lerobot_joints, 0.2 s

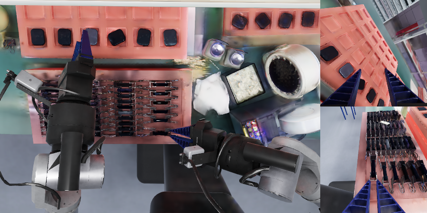R joints -3 -38 44 -137 -49 60 -126, 143 55 146, 0 81 -59, 100 -1 -1, 14. L joints 16 24 -3 -146 2 60 10, 389 268 237, 88 6 -47, 43 -53 73, 51. Camera 368 92 788, -22 0 -97, 1 -100 0
{"right_j1.pos": -3.0, "right_j2.pos": -37.8, "right_j3.pos": 43.6, "right_j4.pos": -136.8, "right_j5.pos": -49.2, "right_j6.pos": 60.0, "right_j7.pos": -126.1, "right_grip.pos": 14, "left_j1.pos": 15.5, "left_j2.pos": 23.9, "left_j3.pos": -2.5, "left_j4.pos": -146.1, "left_j5.pos": 2.3, "left_j6.pos": 59.8, "left_j7.pos": 9.8, "left_grip.pos": 49}

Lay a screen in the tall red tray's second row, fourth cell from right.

{"right_j1.pos": -6.1, "right_j2.pos": -36.7, "right_j3.pos": 40.5, "right_j4.pos": -139.6, "right_j5.pos": -51.8, "right_j6.pos": 63.8, "right_j7.pos": -121.1, "right_grip.pos": 0, "left_j1.pos": 15.5, "left_j2.pos": 23.9, "left_j3.pos": -2.5, "left_j4.pos": -146.1, "left_j5.pos": 2.3, "left_j6.pos": 59.8, "left_j7.pos": 9.8, "left_grip.pos": 49}
